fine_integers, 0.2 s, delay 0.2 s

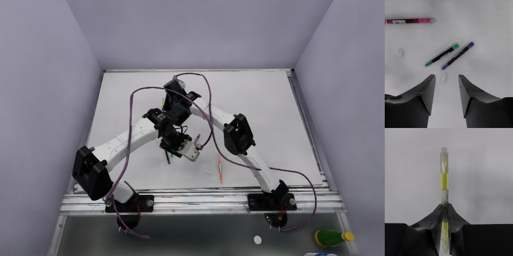R 446 174 76, 54 46 -70, 6 -85 -52, 9. L 207 112 142, -2 -27 -96, -85 52 -13, 36. Camera -167 45 951, 49 -1 -87, -1 -100 0
44627,17422,7633,-24867,1283,-7545,852,20651,11217,14227,14365,-26050,3505,3591

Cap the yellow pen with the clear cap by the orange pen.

45233,17857,3572,-25260,2127,-7868,0,20651,11217,14227,14365,-26049,3506,3600
